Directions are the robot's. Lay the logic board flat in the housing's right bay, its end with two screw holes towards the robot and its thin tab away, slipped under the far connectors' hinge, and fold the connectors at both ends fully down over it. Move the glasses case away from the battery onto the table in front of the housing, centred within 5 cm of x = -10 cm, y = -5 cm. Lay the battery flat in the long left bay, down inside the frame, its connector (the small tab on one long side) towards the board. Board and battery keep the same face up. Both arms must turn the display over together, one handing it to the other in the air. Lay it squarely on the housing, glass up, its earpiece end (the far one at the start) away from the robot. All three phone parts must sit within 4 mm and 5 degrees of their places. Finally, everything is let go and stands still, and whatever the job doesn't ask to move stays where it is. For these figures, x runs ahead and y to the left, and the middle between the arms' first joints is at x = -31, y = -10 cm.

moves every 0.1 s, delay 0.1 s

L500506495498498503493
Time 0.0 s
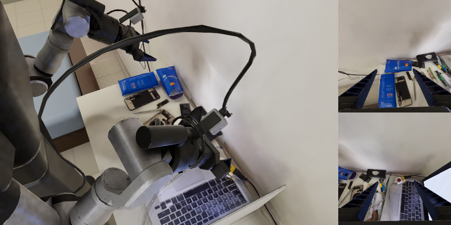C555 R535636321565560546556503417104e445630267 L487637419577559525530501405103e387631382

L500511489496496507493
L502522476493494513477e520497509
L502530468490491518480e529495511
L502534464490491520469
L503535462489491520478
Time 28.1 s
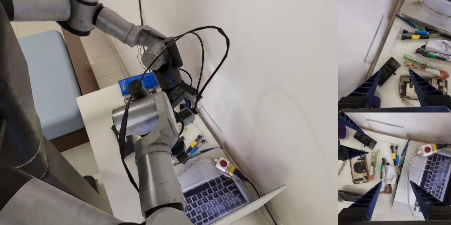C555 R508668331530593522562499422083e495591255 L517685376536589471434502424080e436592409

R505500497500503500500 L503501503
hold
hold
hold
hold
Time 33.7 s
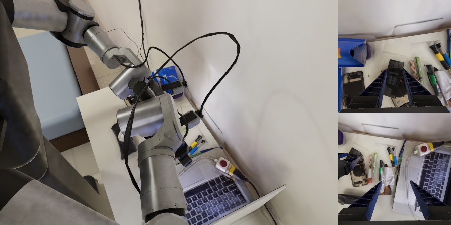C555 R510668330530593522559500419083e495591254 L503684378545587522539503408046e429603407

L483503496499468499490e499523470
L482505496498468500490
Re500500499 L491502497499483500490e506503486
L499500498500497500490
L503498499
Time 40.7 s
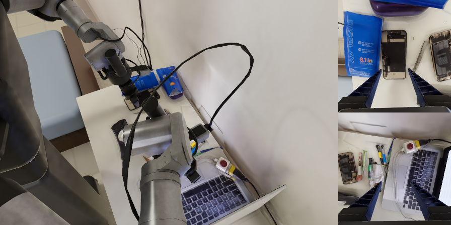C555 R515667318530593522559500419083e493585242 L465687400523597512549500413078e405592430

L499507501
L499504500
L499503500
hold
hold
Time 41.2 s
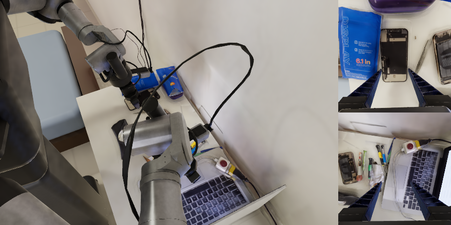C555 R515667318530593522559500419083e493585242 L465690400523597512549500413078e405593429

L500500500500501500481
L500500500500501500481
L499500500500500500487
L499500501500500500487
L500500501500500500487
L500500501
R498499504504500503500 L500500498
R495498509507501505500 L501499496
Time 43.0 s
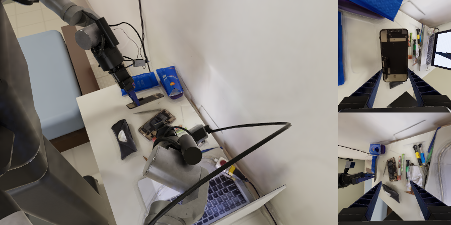C555 R500660341499567574542568440083e483590231 L470673383549576458536438430072e387583436

R495499511510502507500 L507490493488498493490
R495499511510502507500 L508488491485499492490
R490495519515502510500 L509483485481500490490
R487497521517502513500 L509482486478498489490
R489496521518503513500 L509482487479499489490
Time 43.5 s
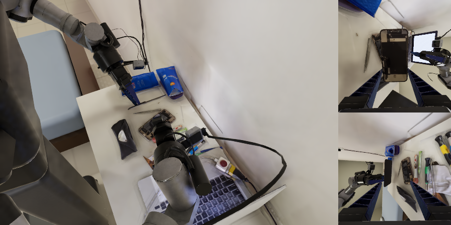C555 R495657351491543590527588461083e475603234 L473665375559551437523415453072e379595430

R489496521518503513500 L509483487479499490490
R488496520517502513500 L509483487479499489490
R490496519516502512500 L508484487480499490490
R491497518515502511500 L508485488481499491490
R494499513510502508500 L507489492487499493490
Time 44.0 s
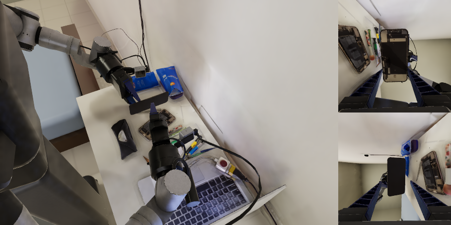C555 R488654362488509599506599492083e462620246 L477656367565511424505401490072e377613417

R496501508506502505500e488510516 L505494496492499496490
R498500503503501502500e493506509 L504495499497500498490
L502498500
L501498500e500503496
Le499503496
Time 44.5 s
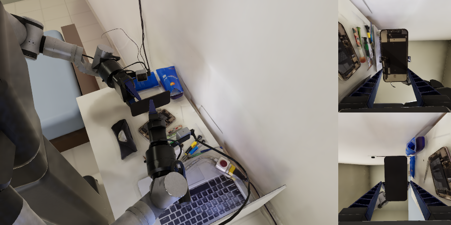C555 R487653365490500600500600500083e457624252 L478654365565500424500400500072e380618412

L502497500
L501498500
hold
hold
hold
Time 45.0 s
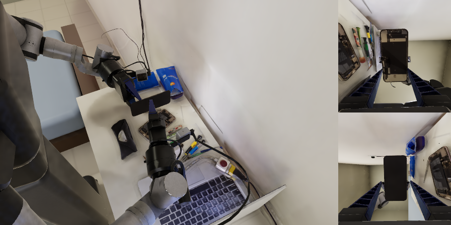C555 R487653365490500599500600500083e457624252 L478653365565500424500400500072e380618411

hold
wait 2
R500500504
R499500508
R499499511
R499498511501500501500
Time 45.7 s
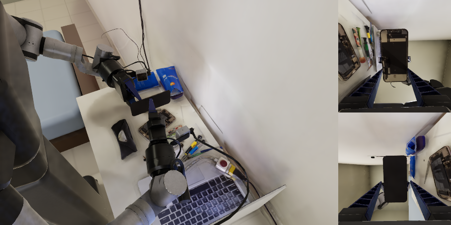C555 R486653367490500600500600500083e457624253 L478653365565500424500400500072e380618411

R498499509
R498500506
R499500503
R500499502
R500499502
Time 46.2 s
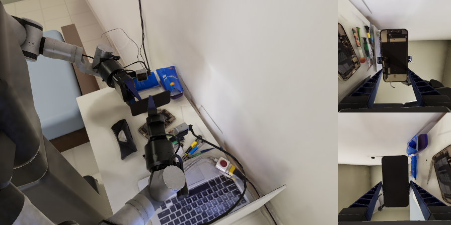C555 R485653370490499600498600501083e457625256 L478653365565500424500400500072e380618411

R500499502
R500499501500500499476
R500499501500500499476
R500499500500500499487
R500500500500500499487
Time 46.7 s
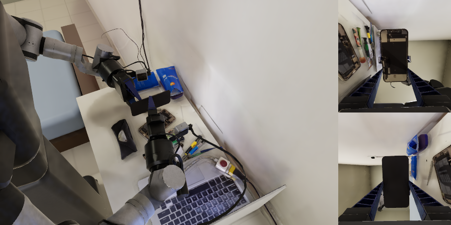C555 R486653370490499600499600501073e457625256 L478653365565500424500400499072e380618411

R500500500500500500487
hold
L500500500499500500516
L500500500499500500516
L499501502500500500512
L498501504
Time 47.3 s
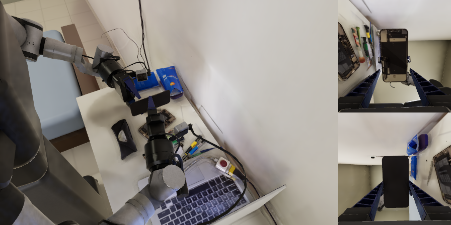C555 R485653370490499600499600501073e457625256 L478653365565500424500400501086e380618411

R503505496493499495490 L487496515
R505510494487497490490 L476492526
R507511492482495486490 L466489536
R507515491477495483490 L459485541
R508514491477494481490 L458486543
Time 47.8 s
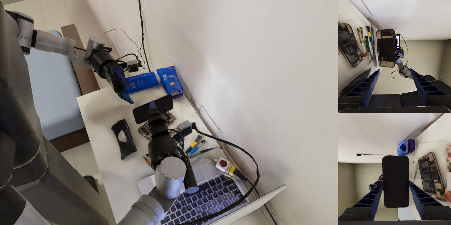C555 R489660367488525596515596477073e467618249 L467649376565499424500400501088e373613415

R504514492477493482490 L460486541e477484506
R503515493476493482490 L471491531e484490502
R501514494477493481490e530474516 L482495522
R500516496476493481490e517491526 L492497510
R499517499475494481490 L498500504
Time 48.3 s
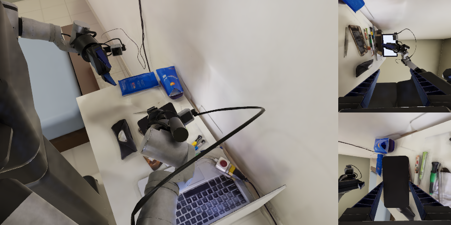C555 R492668362494564577544571445073e486601248 L452643391565499424500400501088e364607419

R496513503476494482490
R494515502476494483490
R495514503478494483490
R497515501478495484490
R498511501484496489490
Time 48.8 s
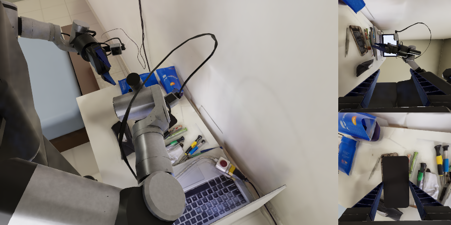C555 R491678361514591540566521428073e491601272 L452643392565500424500400500088e364606419

R500507501490498493490e492504528
R502504499495500496490e494505513
hold
hold
hold
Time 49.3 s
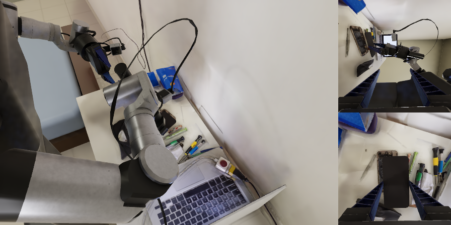C555 R490681361524594525570501429073e489602285 L452643392565500424500400500088e364606419

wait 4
R500503505
R500505510
R499508520
R499511526501499499490
R499511519
R502511508
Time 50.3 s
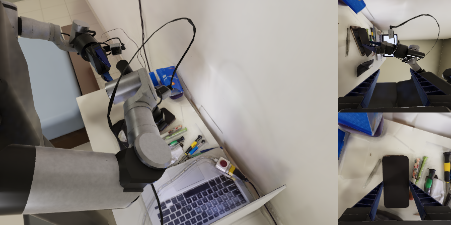C555 R489684369524594526570502429073e486603291 L452643392565500424500400500088e364606419

R502508503
R500505501
R499504500
R499503500
R500501500
